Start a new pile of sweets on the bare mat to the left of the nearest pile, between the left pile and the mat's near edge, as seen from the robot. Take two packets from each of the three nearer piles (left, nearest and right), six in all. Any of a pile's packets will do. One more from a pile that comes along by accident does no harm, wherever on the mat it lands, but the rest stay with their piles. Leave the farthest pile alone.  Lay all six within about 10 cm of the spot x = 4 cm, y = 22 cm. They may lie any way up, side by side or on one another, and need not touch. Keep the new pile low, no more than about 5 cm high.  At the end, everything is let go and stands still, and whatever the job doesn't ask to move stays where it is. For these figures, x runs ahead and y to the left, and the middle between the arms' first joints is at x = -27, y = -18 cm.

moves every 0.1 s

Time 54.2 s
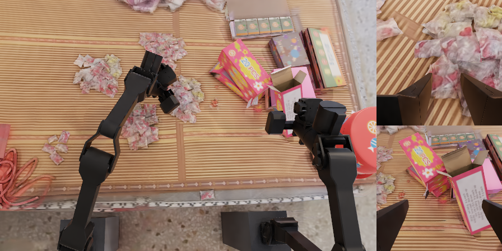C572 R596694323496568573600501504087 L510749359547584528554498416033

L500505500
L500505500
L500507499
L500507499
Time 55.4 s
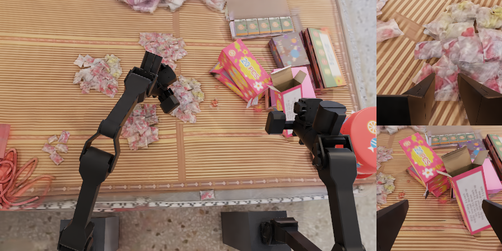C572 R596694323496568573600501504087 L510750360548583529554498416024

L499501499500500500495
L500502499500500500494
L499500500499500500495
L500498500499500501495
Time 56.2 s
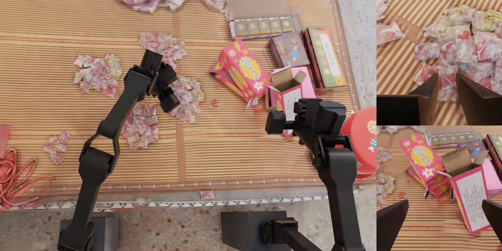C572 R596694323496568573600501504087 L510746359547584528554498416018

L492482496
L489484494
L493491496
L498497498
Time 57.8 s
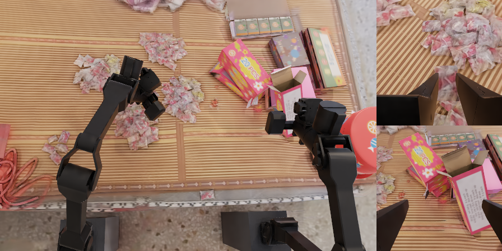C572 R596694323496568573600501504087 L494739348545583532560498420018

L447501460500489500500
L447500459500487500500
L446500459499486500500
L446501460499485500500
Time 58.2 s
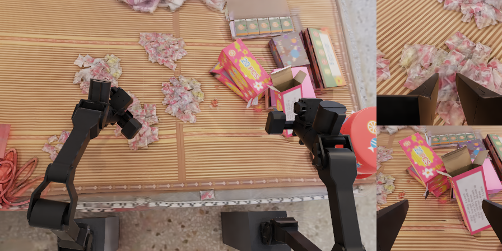C572 R596694323496568573600501504087 L473738331539583539573498432018

L446501460500485500500
L446501460500485501500
L446501459499484500500
L446500460500485500500
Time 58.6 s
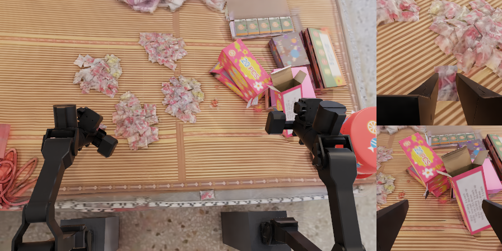C572 R596694323496568573600501504087 L452737315529583547586498449018

L446501459500486500500
L449506460499487500500
L452509462499488500500
L464518472500490500500
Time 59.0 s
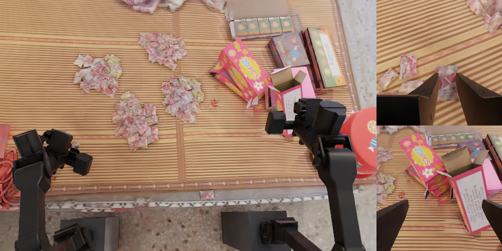C572 R596694323496568573600501504087 L433740299521583551594498465018

L474524480500491500500
L488524489499494500500
L495518495500496500500
L500510499500499500514
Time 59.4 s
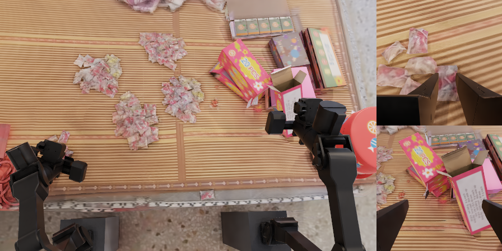C572 R596694323496568573600501504087 L428747296517583553596499472021

L499506499500499499514
L500502500499499499508
hold
hold
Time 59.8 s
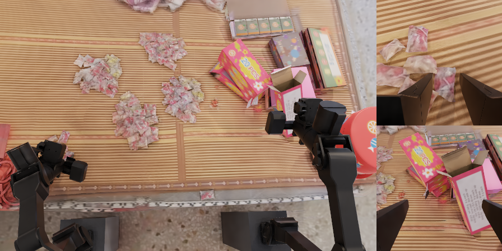C572 R596694323496568573600501504087 L428748296517583553596498472031

hold
hold
L500490499500500500509
L500478499500500500509
L501457498500500501523
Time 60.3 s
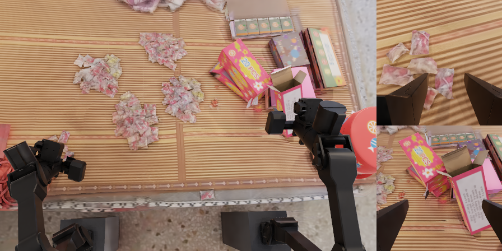C572 R596694323496568573600501504087 L428742295517583553596498473046

L502442496500500501517
L508449488500500500521
L512463481500501500509
L512483480500500500506
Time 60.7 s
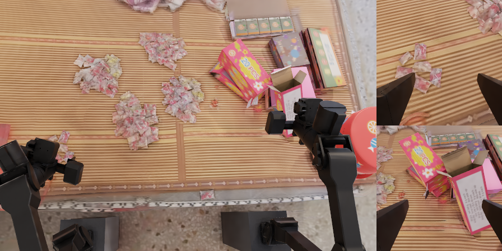C572 R596694323496568573600501504087 L431724290517583553596498473070

L510493484
L506501491
L502500497
hold
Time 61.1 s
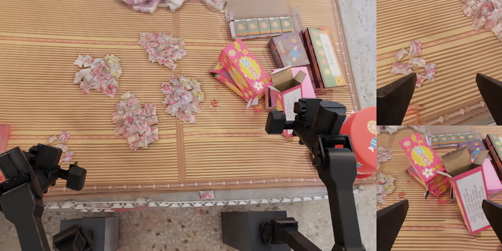C572 R596694323496568573600501504087 L433724287516583553596498473070

hold
hold
hold
hold
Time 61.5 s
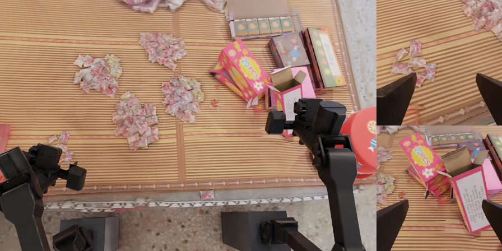C572 R596694323496568573600501504087 L433724287516583553596498473070

hold
hold
hold
hold
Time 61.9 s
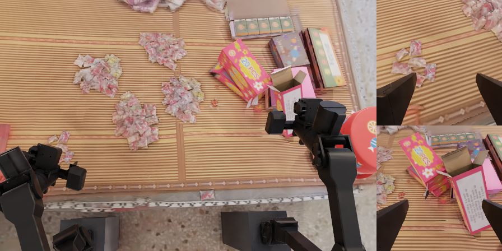C572 R596694323496568573600501504087 L433723287516583553596498473070

hold
hold
hold
hold
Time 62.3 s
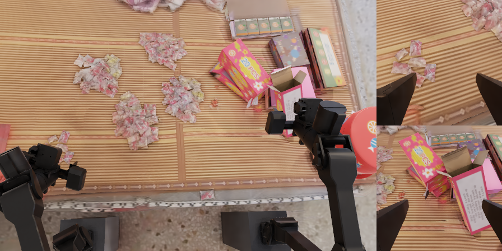C572 R596694323496568573600501504087 L433723287516583553596498473070

done
